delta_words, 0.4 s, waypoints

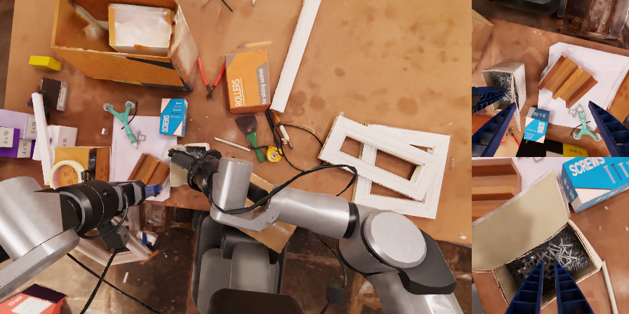R -121 660 -39, -41 90 15, 49 8 87, 14. L -261 553 -96, 7 100 1, -99 7 -13, 102. Camera 728, 0 100 -3, 100 0 0

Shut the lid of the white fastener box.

R right 15 up 47 near 3 tipaway 0 open 1 L right 0
